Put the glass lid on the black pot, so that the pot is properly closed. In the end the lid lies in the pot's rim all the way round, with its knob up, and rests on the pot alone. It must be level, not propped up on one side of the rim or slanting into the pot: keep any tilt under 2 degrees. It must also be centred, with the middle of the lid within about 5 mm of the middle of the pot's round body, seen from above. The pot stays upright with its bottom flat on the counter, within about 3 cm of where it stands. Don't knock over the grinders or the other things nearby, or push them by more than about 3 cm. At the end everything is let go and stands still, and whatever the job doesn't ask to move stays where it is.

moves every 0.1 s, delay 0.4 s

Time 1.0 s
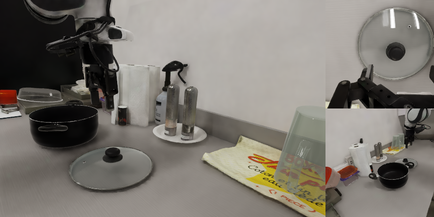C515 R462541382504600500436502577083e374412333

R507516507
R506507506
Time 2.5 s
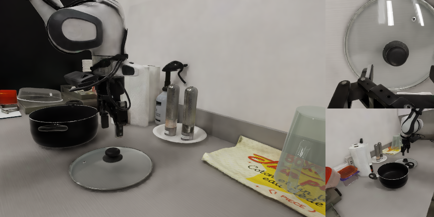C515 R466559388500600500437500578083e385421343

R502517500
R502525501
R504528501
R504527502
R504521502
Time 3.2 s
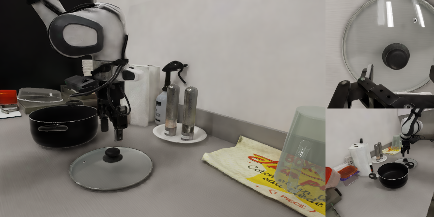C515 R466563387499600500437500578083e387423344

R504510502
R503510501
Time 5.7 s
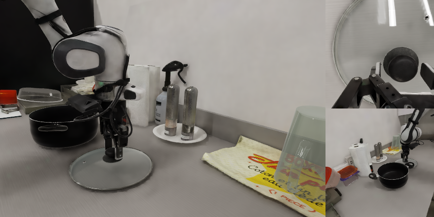C515 R467574388500600500437500578061e393429348

R499500499500500500460
hold
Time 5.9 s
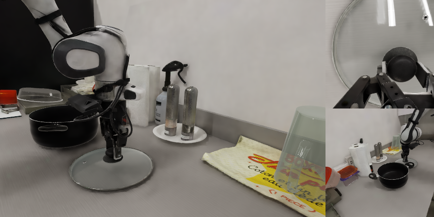C515 R467574388500600500437500578045e393429348

hold
hold
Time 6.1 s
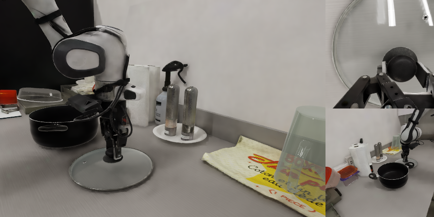C515 R467574388500600500437500578045e393429348

hold
R499491499
R499482499
R499463499
R499444499
R498423498
R496409497
R487405501
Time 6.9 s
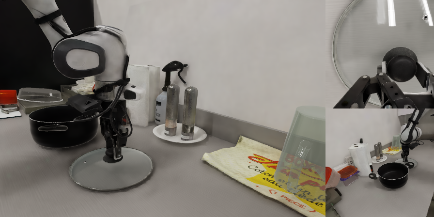C515 R467573388500600500437500578045e393428347

R478408505
R461425518497500500490
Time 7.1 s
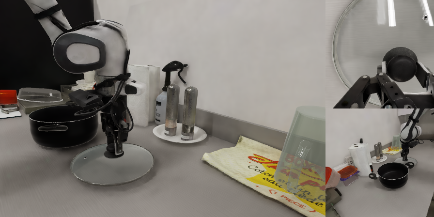C515 R468568389500600501437499578045e391426346

R449441528496501500490
R439461536496502500490
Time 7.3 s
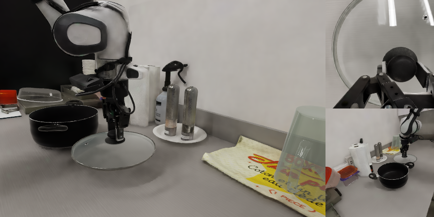C515 R469560390500600502437498578045e388423344

R435475541496502499490
R435485541496502499490
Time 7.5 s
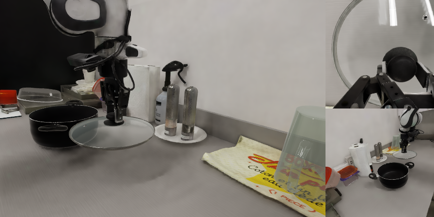C515 R467547391500600503436497577045e382418339

R437489540496503498490
R439491540496503498490
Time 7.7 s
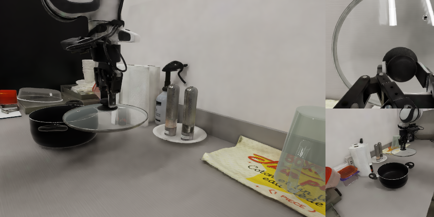C515 R460537398499600504436497576045e375413337

R441492541497503498490
R447494539497503497490
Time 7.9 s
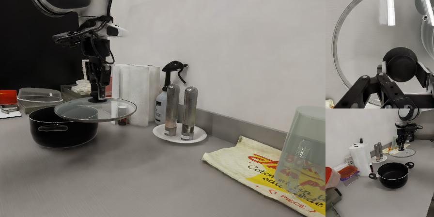C515 R450535406498600503435496576045e371412337

R452497536498503497490
R461500530498503497490
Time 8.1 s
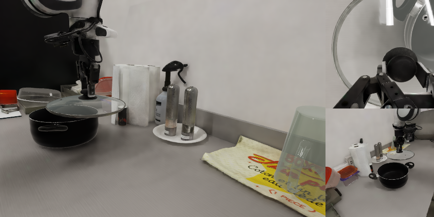C515 R440535413498600502435497576045e368411338

R468503527498503497490
R478505522498502496490
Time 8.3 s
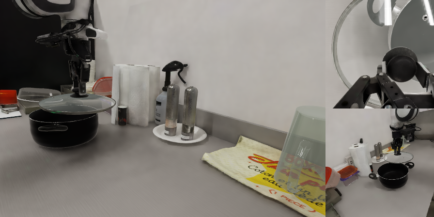C515 R430535421497600502435497576045e366411339

R484506520498502496490
R491504516498502496490
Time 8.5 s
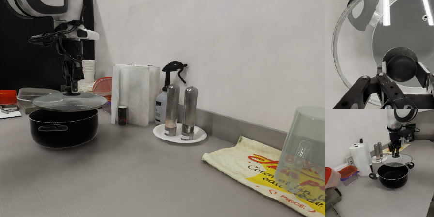C515 R422536427497600502436497576045e365411341

R496501512498503497490
R502498509499503497490
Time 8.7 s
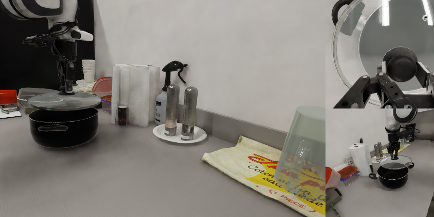C515 R416537430497600502436497577045e364411342

R505495507499502497490
R507494507499502496490
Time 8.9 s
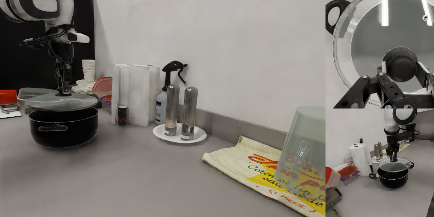C515 R413538432497600501435497576045e364412343

R506493506499502497490
R506493506499502497490
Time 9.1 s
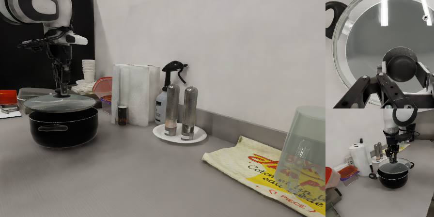C515 R410540434497600501436497576045e364412344

R506494506499502497490
R505494505499502497490
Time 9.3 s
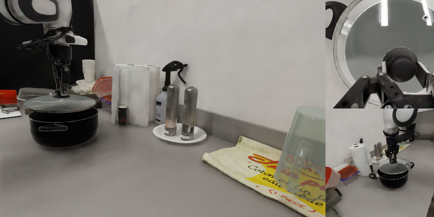C515 R410540434497600501436497577045e364412344

R503496503
R502498501
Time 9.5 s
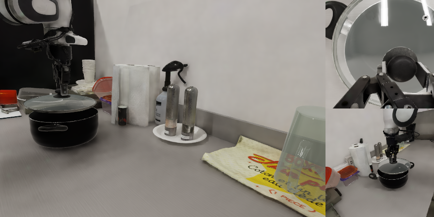C515 R410540434497600501436497577045e364412344

hold
R501501497
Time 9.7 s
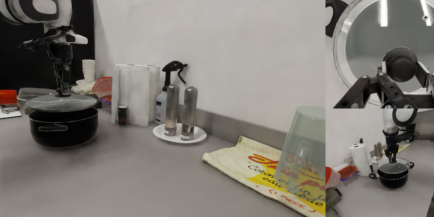C515 R411539435499600501436498577045e364412344

R501501497
R500500498
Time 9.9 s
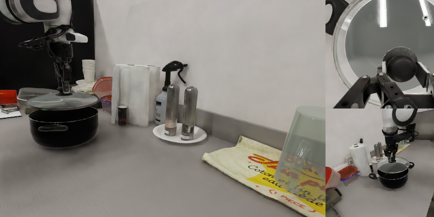C515 R412538436500600501437499578045e364412345

hold
hold
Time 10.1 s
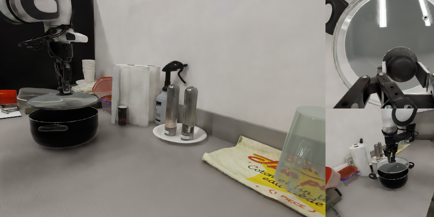C515 R412538436500600501437499578045e364412345

hold
hold
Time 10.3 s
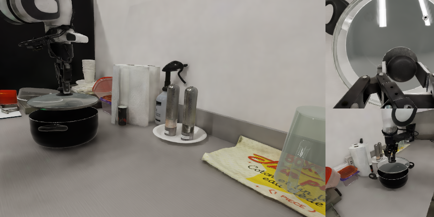C515 R412538436500600500437500578045e364413345

hold
hold
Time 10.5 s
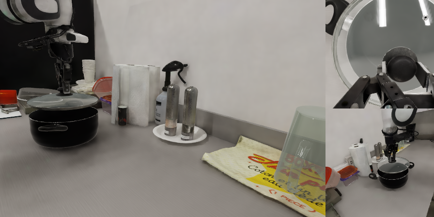C515 R412538436500600500437500578045e364413345

R499506502
R498512504501500499490
R498513504
R499515505
R500515505503501499490
R501514505504501498490
R501512504503501498490
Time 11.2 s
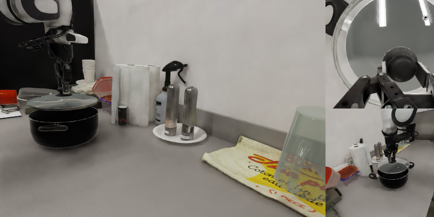C515 R411539436500600500437500578045e364413346

R500512502503501498490
R499512501504501498490
